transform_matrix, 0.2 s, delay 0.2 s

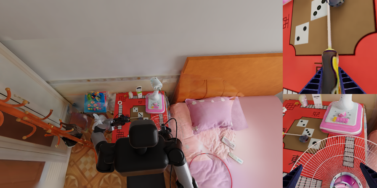R 249 -209 228, 81 14 -57, 16 -99 -3, 103. L 446 137 35, 41 -58 -71, -86 2 -51, 29. Camera -95 -12 1511, 51 -3 -86, -9 -100 -2
right matrix: 0.567 0.156 0.809 0.249 0.065 -0.987 0.145 -0.209 0.821 -0.030 -0.570 0.228; gripper: 0.103
left matrix: -0.307 -0.861 0.406 0.446 -0.816 0.018 -0.578 0.137 0.490 -0.508 -0.708 0.035; gripper: 0.029

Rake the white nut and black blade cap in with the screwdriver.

left matrix: -0.304 -0.864 0.402 0.443 -0.816 0.018 -0.577 0.138 0.491 -0.504 -0.711 0.034; gripper: 0.000
